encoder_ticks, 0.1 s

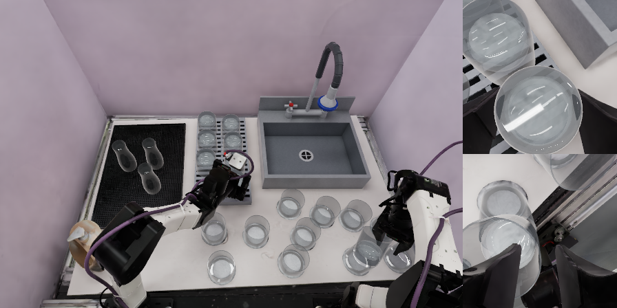R joints -23 79 66 -79 17 20, 152 -411 144, -14 -26 -96, -65 -70 29, 37. L joints -38 103 51 28 -7 -4, 394 17 96, 79 -47 -39, -51 -86 1, 71. Camera -85 46 934, 57 -1 -82, 0 -100 1
1785,2944,2801,1147,2246,2277,37,1611,3218,2633,2369,1972,2008,71

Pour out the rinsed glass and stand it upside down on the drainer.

1778,2933,2785,1165,2240,2260,36,1603,3227,2619,2408,1942,1995,30
